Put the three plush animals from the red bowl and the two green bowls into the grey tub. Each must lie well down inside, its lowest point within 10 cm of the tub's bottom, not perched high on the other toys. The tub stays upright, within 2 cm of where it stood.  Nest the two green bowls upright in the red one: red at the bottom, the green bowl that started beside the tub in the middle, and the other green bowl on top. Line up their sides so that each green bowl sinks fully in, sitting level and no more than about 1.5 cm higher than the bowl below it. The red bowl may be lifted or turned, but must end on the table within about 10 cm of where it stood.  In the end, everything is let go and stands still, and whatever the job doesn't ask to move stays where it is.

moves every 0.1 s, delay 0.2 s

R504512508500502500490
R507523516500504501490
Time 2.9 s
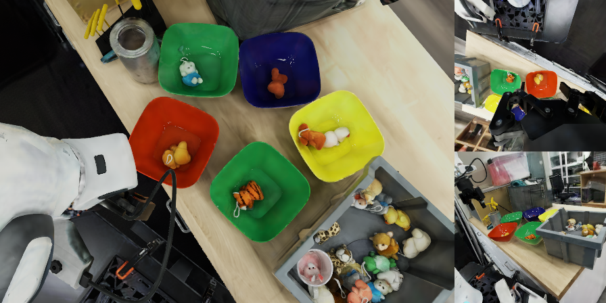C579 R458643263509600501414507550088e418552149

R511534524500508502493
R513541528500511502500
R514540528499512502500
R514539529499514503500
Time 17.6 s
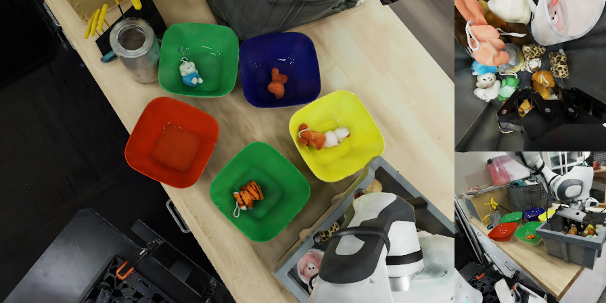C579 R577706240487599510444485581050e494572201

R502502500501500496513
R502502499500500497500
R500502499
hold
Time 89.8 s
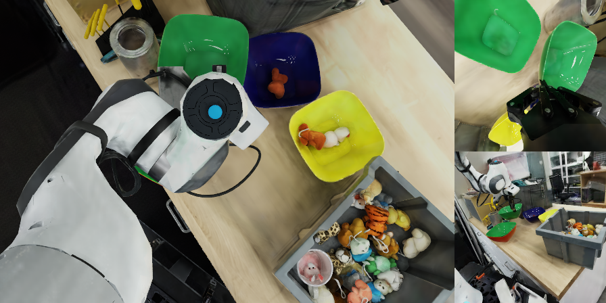C579 R498672315500593538499462593003e456551203

R493493487
R495495490
R496494491
R497493492
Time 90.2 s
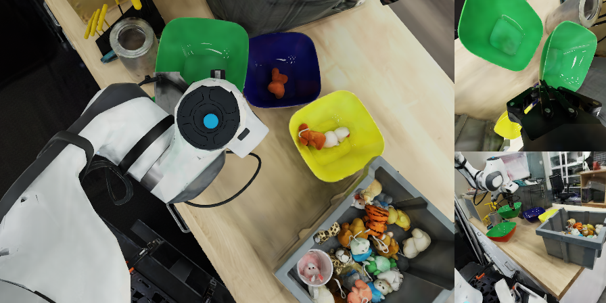C579 R498669311500593537498463593003e452549199

R498493494
R498495496
R499498499
hold
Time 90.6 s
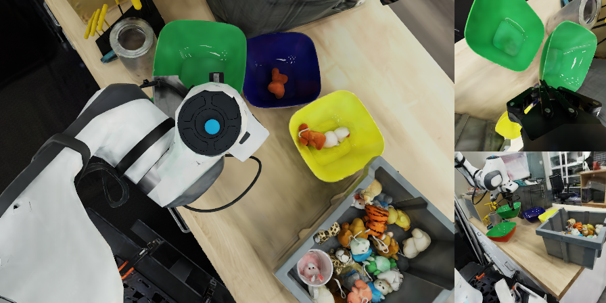C579 R497668309499593537497463593003e451549198

R501502501
R501502502
R501502502
R501501502
R501501502
R501501502
R501501502
R501501502
R501501502
R501501502
R501501502
R501500502
R501500503
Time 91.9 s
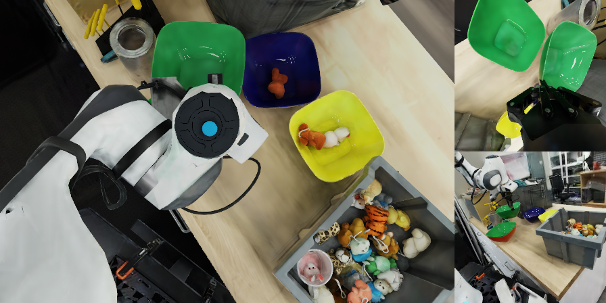C579 R496668309499593537497463593003e450548197

R501499503
R501499502
R501500502
hold
hold
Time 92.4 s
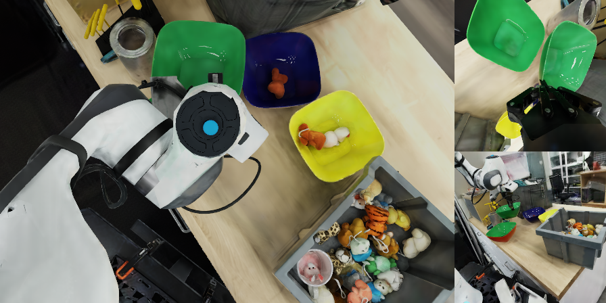C579 R496668309499593537497463593003e450548197

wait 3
R502499496500493500498
R504499492500486500498
R504499490501480501498
R504499488500476502498
R502499489500474502498
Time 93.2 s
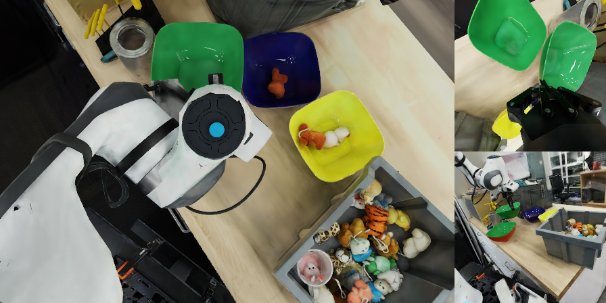C579 R497668309498593537492463593003e451548197

R500498490501473502498
R498498491501473502498
R497499492501473502498
R497499491501473502498
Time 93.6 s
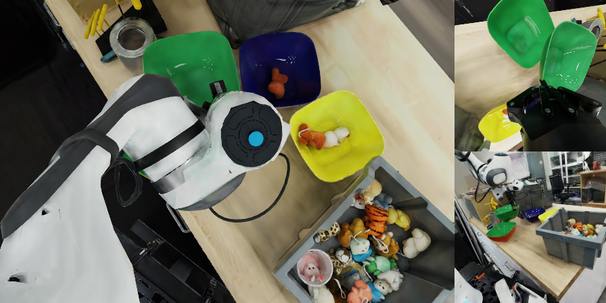C579 R499668305487593535468462587003e452548197

R497499491501473502498
R496499491502473502498
R496499491502473502498
R494500492501473502498
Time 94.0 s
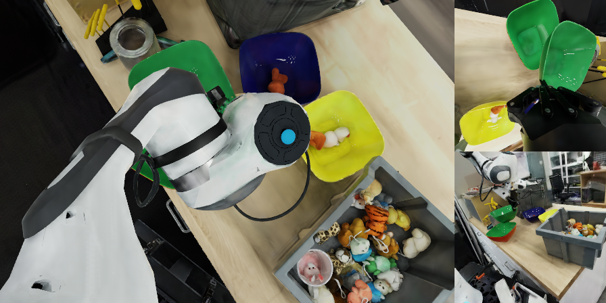C579 R498668302478592531446462575003e454549197

R494500492501473502498
R494500491500473502498
R495500490500473502498
R494504487499475501498
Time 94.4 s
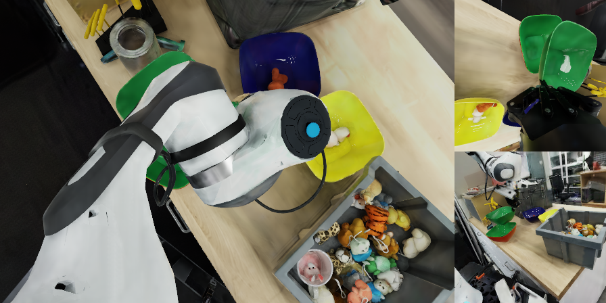C579 R497667300469591527429459557003e456550198

R492507486499477501498
R492520486499484500498
R491531488498490500498
R493539490498494500498
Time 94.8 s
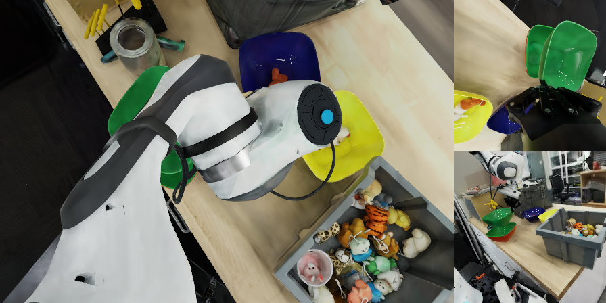C579 R495668298463591520418458539003e459551199

R495542492498496499498
R497537494499497498498
R496531495499498498498
R496525496499498498498
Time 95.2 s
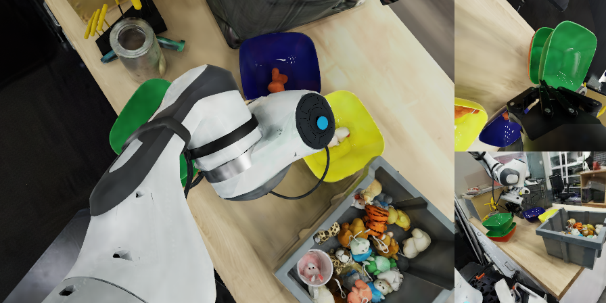C579 R493678297460590518417456535003e463553202

R495520496499498497498
R495516496499498497498
R495514495499498497498
R495512495499498497498
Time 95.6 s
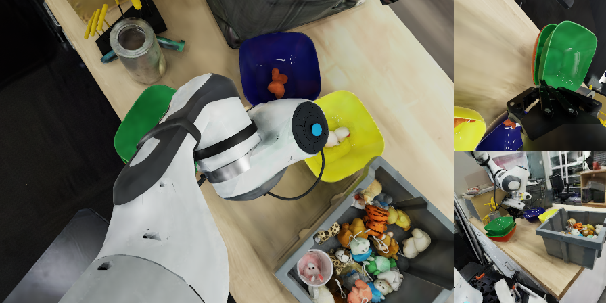C579 R493685297459590517417456535003e467555204

R495512494499498497498
R495513494499498497498
R495513494499498498498
R495510494
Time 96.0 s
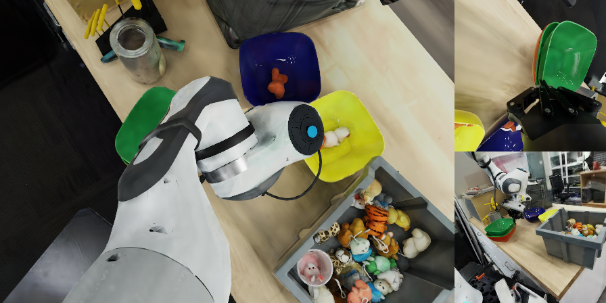C579 R493688297460590517417456534003e468556205

R496507495
R496505495499499497498
R497503495499499497498
R496503495499499497498
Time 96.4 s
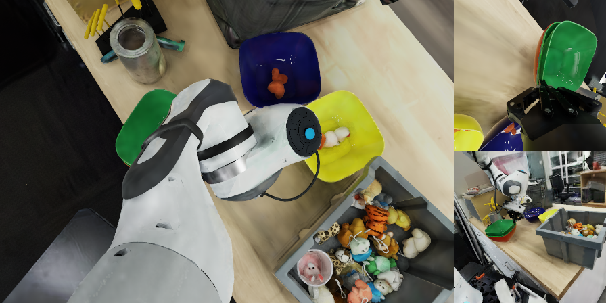C579 R492690296459590517417456534003e469557206

R496503495
R496502495
R497500496
R499498496
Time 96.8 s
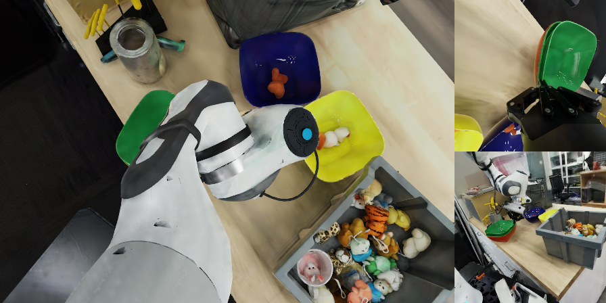C579 R492691296460590517416457534003e469557206

R499498496
R499498497499500500524
R500498498500501500524
R501498499500501500521
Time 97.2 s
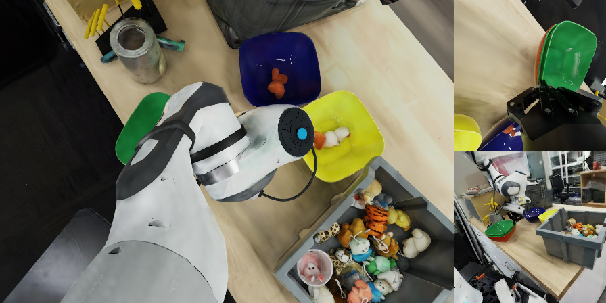C579 R491691295461591516416458533004e468556206

R500500499500501500511
hold
hold
hold
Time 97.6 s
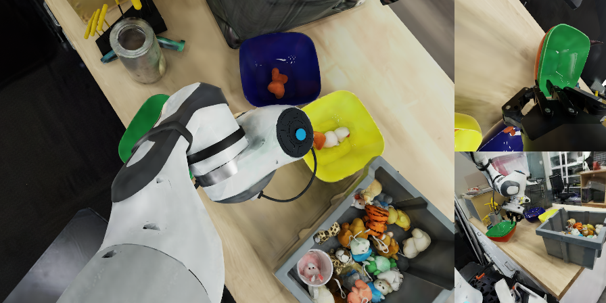C579 R491690295462591516415458533027e467556206

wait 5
R504490499
R508480497
R508465496
R507451496
R503438496499499502540
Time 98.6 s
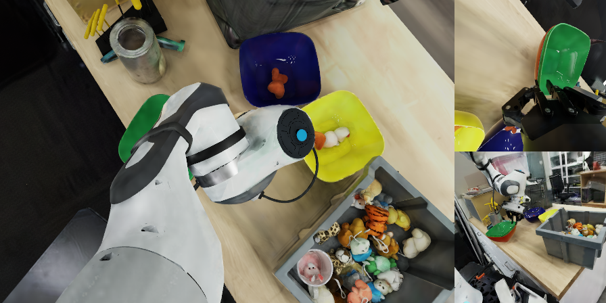C579 R492689295463591517415459534027e466555205

R501429497499499502540
R499431497499499502540
R499437497499499502540
R499458496499499502539
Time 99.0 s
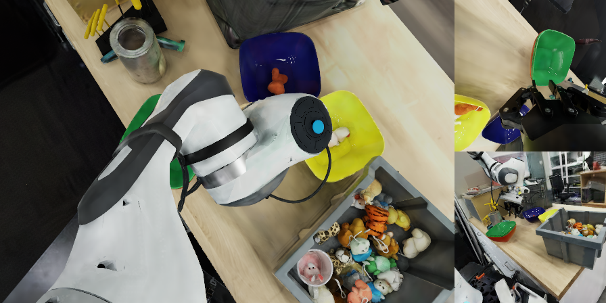C579 R494673295463591517415459534044e460551199

R500477497498499502530
R500491497498499502521
R500498498498499503511
R500499498498499503500
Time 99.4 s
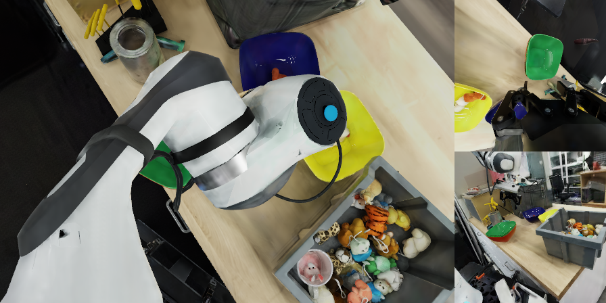C579 R494660294464591518415460534081e453548195

R501499498498499503500
R502498500
R503499501
R502500502
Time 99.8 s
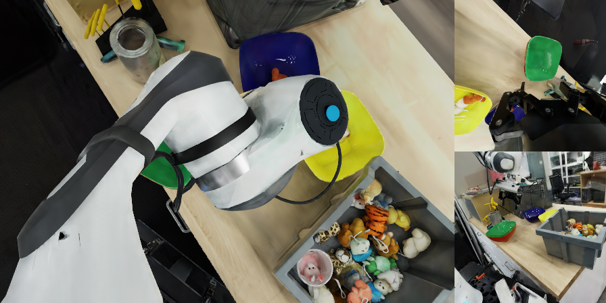C579 R493660293462591517416459534088e453548195

R502501502
hold
hold
hold
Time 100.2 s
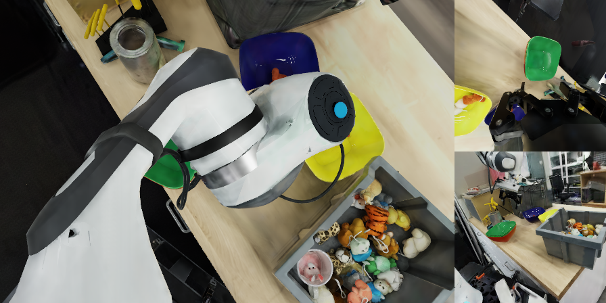C579 R494660294461591516416458534088e455549195

hold
hold
hold
hold
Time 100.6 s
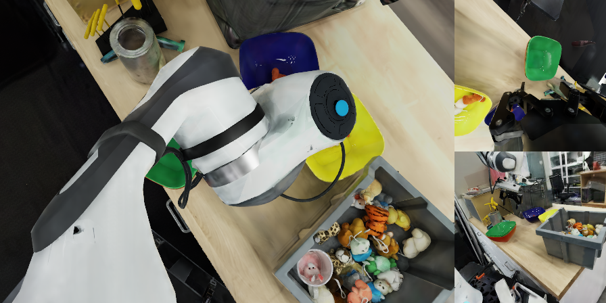C579 R494660294461591516416458534088e455549196

hold
hold
hold
hold
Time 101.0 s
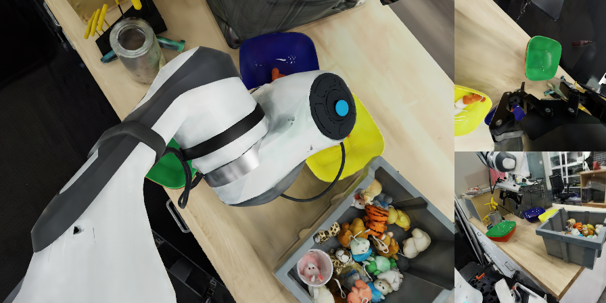C579 R494660294461591516416458534088e455549196

hold
hold
hold
hold
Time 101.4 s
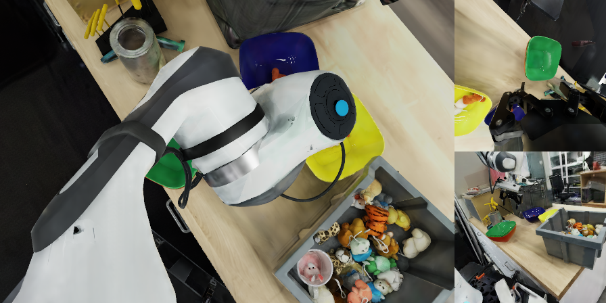C579 R494660294461591516416458534088e455549196

hold
hold
hold
hold
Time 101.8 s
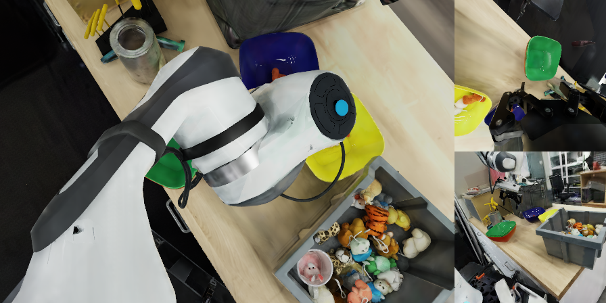C579 R494660294461591516416458534088e455549196

done
